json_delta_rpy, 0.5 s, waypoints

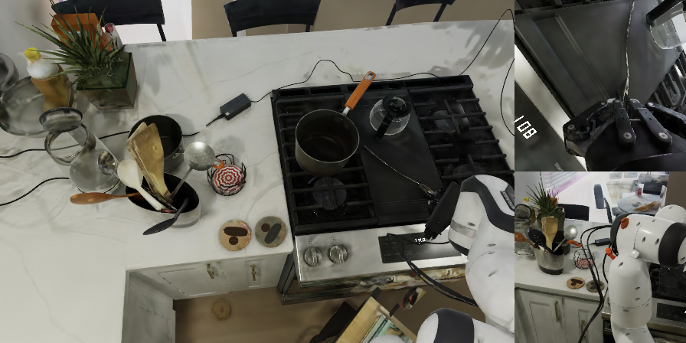R 204 -505 54, 58 -35 -73, 17 -83 53, 9. Camera 298 162 1031, 32 -33 -89, -72 -69 0

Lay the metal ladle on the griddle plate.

{"arm": {"position": {"x": 3.8, "y": -11.2, "z": 5.1}, "rotation": {"roll": -1.9, "pitch": 1.2, "yaw": -0.4}, "grip": 0.00}}
